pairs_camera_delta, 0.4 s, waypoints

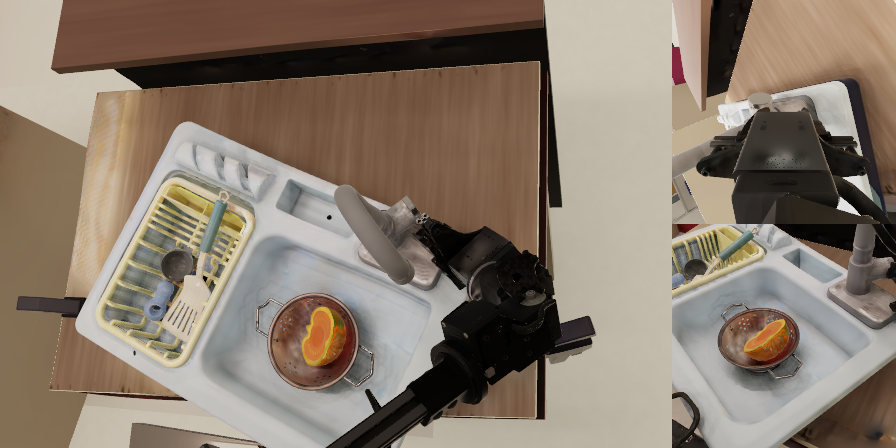R 94 20 677, -32 -31 90, 60 67 44, 24. Camera 779, -31 -24 -92

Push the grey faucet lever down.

position x=-12 y=-17 z=-9 rotation rx=-2.2 ry=+1.5 rz=+1.1 grip=-1
